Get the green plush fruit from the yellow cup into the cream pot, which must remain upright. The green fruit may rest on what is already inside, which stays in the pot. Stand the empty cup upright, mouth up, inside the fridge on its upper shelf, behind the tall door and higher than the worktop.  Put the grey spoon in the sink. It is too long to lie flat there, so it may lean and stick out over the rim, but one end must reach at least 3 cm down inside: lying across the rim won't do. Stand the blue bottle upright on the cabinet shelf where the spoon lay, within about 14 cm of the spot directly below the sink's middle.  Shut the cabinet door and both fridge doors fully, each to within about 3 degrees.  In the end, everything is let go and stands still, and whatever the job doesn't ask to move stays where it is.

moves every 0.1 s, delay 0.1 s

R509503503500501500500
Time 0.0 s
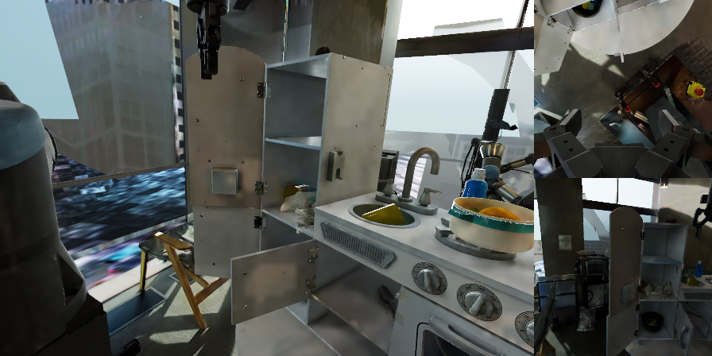C514 R476484380499600502531502405085

R534510510500505499500
R568523517500509499500
R598538519499513499500
R614553514499515499500
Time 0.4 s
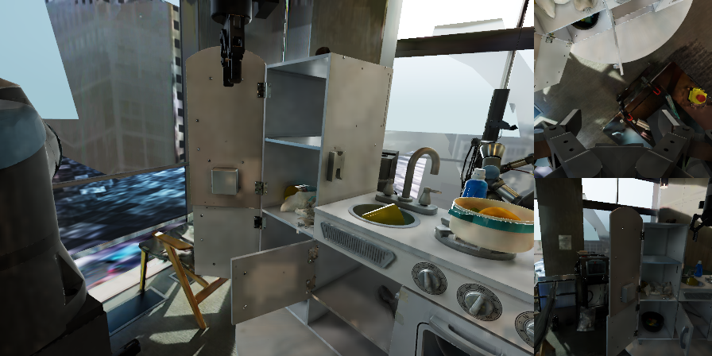C514 R491489384500600502524502403085

R617563506499517498500
R608566496499516498500
R587559490499513499500
R556542490499508499500
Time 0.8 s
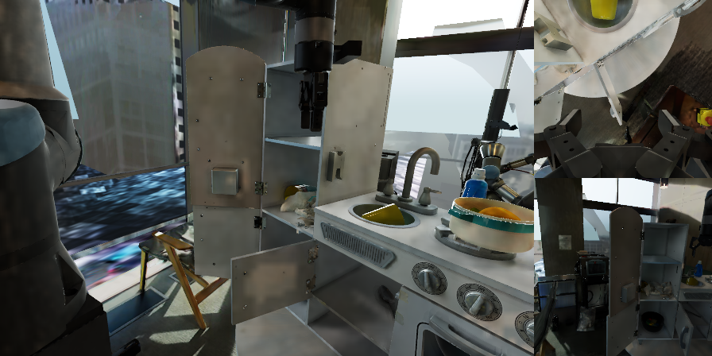C514 R531510386503600501505501400085

R525521494500504500500
R506506498
hold
hold
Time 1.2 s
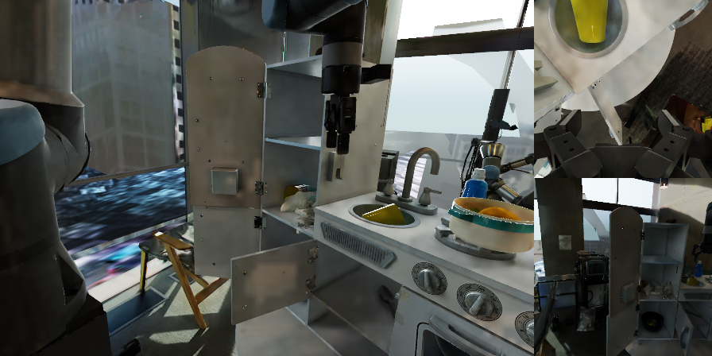C514 R541518384504600501500501400085

R499502499
R499502499
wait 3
R509505504
R532516515
R562534529
R582553539
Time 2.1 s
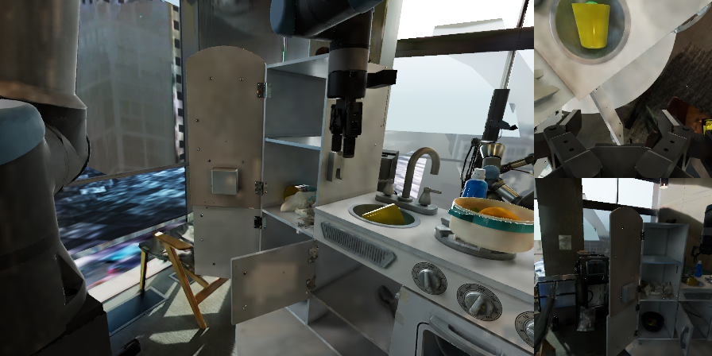C514 R548521387503600500500500400085

R584566541
R571566536
R547549525
R522524512
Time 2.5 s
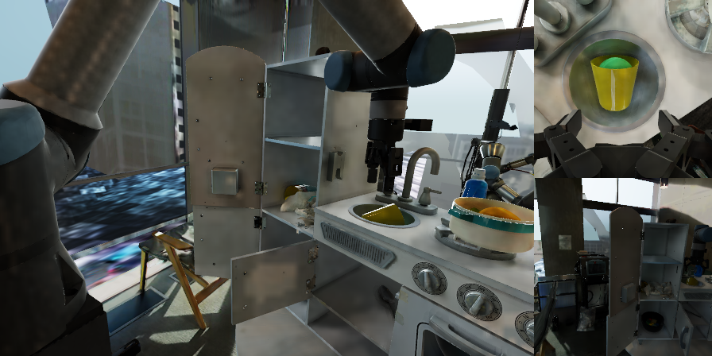C514 R575543400503600500500500400085

R506506504
hold
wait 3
R501518500500501500500
R502553499500503500500
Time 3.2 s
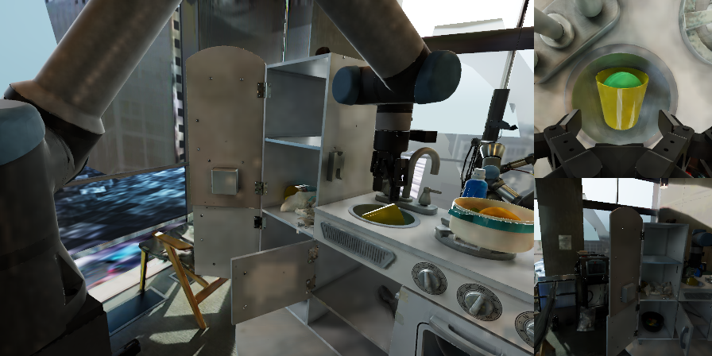C514 R579547402503600500500500400085

R501567497500504500500
R499546497
R498515498
R499502499
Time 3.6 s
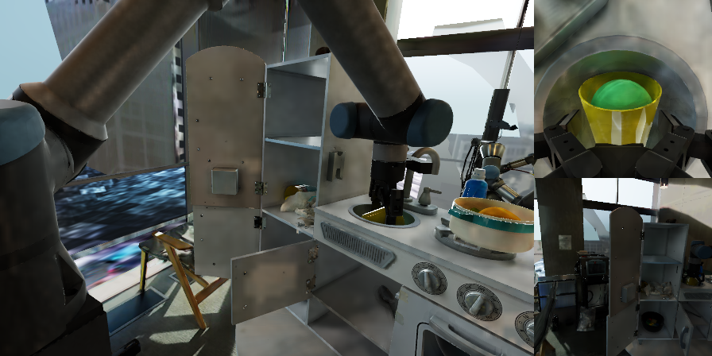C514 R579564401504600500496501400085

R499501499
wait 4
R500500499500500500460
R500500499500500500460
R500500499500500500460
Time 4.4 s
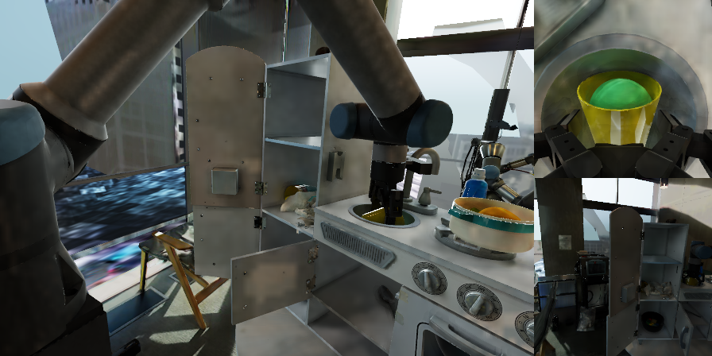C514 R579564401503600500496500400076

R500500500500500500460
R500500500500500500460
R500500500500500500460
R500500500500500500460
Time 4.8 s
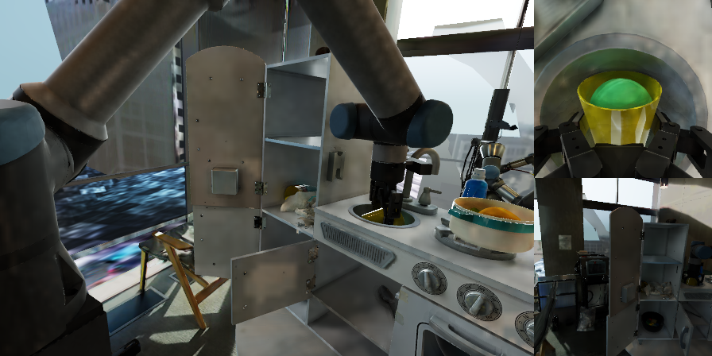C514 R579565401503600500496500400066

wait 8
R502479500
R505433497
R504390494
R501393493
